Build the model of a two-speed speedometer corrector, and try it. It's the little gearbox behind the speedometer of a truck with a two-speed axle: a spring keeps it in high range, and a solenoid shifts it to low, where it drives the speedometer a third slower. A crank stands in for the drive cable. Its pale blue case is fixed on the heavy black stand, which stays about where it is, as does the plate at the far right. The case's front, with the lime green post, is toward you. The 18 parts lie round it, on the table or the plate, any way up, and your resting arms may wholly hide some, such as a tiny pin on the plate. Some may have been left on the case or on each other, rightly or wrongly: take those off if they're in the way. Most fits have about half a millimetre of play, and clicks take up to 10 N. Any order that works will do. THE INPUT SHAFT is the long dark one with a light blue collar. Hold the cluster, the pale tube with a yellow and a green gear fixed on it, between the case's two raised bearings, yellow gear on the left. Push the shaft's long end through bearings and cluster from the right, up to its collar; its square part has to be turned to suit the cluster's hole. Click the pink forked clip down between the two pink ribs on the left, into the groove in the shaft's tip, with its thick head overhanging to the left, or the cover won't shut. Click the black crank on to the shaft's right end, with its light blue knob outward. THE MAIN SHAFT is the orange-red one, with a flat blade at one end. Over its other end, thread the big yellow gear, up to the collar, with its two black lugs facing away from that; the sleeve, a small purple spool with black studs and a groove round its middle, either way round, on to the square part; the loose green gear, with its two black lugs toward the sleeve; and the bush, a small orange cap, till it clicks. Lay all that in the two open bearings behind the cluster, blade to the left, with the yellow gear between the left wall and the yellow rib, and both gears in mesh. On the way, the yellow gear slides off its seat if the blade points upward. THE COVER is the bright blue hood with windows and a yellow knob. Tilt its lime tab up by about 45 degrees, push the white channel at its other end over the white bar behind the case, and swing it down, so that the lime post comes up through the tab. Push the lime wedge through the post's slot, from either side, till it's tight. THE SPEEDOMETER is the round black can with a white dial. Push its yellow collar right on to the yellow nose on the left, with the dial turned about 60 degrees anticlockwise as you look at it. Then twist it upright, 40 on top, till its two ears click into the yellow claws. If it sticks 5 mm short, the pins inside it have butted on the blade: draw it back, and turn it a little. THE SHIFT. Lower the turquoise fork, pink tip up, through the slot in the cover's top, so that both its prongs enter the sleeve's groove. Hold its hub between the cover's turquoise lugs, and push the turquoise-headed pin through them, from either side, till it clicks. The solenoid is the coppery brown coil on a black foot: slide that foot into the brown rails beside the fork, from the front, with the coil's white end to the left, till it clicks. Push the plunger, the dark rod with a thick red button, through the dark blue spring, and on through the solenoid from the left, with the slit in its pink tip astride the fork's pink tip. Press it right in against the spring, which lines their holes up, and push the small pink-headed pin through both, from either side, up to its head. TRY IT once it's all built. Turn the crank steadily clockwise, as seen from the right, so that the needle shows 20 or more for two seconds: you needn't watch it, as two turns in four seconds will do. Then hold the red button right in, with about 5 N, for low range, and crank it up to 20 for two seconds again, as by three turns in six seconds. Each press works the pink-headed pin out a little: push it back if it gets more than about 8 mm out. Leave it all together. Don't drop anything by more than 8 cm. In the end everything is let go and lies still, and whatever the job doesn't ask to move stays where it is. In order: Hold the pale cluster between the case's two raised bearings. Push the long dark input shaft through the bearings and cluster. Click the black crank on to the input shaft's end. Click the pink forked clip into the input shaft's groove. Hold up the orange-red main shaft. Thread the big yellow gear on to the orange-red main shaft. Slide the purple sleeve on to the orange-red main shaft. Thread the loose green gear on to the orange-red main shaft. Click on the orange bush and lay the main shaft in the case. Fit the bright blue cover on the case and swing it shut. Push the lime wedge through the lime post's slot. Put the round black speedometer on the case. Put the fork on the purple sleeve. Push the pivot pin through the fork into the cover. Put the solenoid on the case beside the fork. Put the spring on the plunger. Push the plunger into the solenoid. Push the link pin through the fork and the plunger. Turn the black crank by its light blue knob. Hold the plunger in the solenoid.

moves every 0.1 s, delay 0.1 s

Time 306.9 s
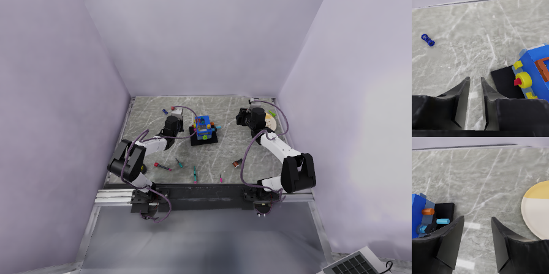C557 R554684415482541589598517512046 L462699412514535593599500485019

R545506521494520501500
R546507521494520501500
R547507522494520501500
R547506522495520501500
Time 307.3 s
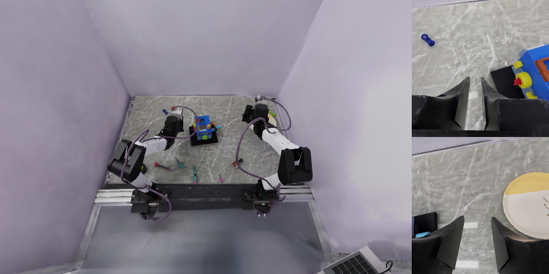C557 R566688422497546589598517494046 L462699412514535593599500485019

R548508522495521501500
R548509521495521500500
R547508521495521500500
R548508521495522500500
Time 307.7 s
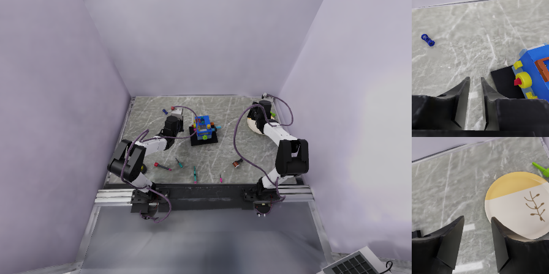C557 R578691430513550586596516476046 L462699412514535593599500485019

R549509520495522500500
R548510519495522500500
R549512518495523499500
R549513517495523499500
